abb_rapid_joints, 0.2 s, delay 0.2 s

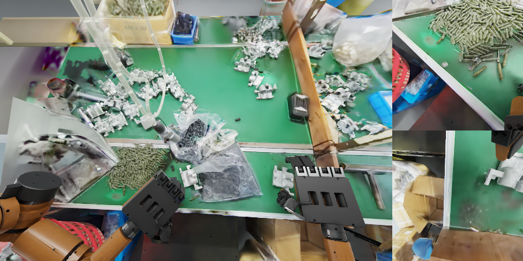R joints 70 -84 33 103 -95 -83 -100, 273 -389 69, -1 -9 -100, -79 61 -5, 101, tips -94 -61 159, -140 -167 149, -117 -190 146, -38 -91 42, -19 -109 35. L joints -107 -93 1 87 -113 74 -68, 215 76 35, 9 19 -98, 99 -15 6, 31, tips -96 80 143, -90 108 146, -67 125 146, -37 91 43, -18 109 35. Camera 262 -51 658, 34 4 -94, 3 -100 -3
T_ROB_R: MoveAbsJ [70.3,-83.7,33.2,102.6,-95.5,-83.0,-99.5], vmax, fine, tool0;
T_ROB_R: g_MoveTo 101.1;
T_ROB_R: Set_thumb [-94.1,-60.8,159.2];
T_ROB_R: Set_index [-139.5,-166.6,149.4];
T_ROB_R: Set_middle [-117.2,-189.5,146.2];
T_ROB_R: Set_ring [-37.7,-90.8,42.2];
T_ROB_R: Set_little [-18.9,-108.9,35.1];
T_ROB_L: MoveAbsJ [-106.5,-93.0,1.3,87.1,-113.3,73.6,-68.4], vmax, fine, tool0;
T_ROB_L: g_MoveTo 30.9;
T_ROB_L: Set_thumb [-95.9,79.5,143.4];
T_ROB_L: Set_index [-90.4,107.5,146.2];
T_ROB_L: Set_middle [-66.6,125.1,145.6];
T_ROB_L: Set_ring [-36.8,90.5,42.5];
T_ROB_L: Set_little [-18.4,109.2,35.3];

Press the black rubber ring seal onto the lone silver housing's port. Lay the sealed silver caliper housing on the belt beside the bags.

T_ROB_R: MoveAbsJ [71.7,-83.1,33.8,95.8,-94.6,-83.0,-92.8], vmax, fine, tool0;
T_ROB_R: g_MoveTo 99.8;
T_ROB_R: Set_thumb [-94.5,-61.0,159.1];
T_ROB_R: Set_index [-139.1,-166.2,149.5];
T_ROB_R: Set_middle [-116.7,-189.0,146.5];
T_ROB_R: Set_little [-19.2,-109.1,34.5];
T_ROB_L: MoveAbsJ [-108.4,-90.7,0.5,84.6,-113.4,69.8,-73.7], vmax, fine, tool0;
T_ROB_L: g_MoveTo 29.8;
T_ROB_L: Set_thumb [-95.5,79.6,143.4];
T_ROB_L: Set_index [-90.5,107.5,145.9];
T_ROB_L: Set_middle [-66.7,125.2,145.6];
T_ROB_L: Set_ring [-37.2,90.8,42.0];
T_ROB_L: Set_little [-18.7,109.5,34.7];
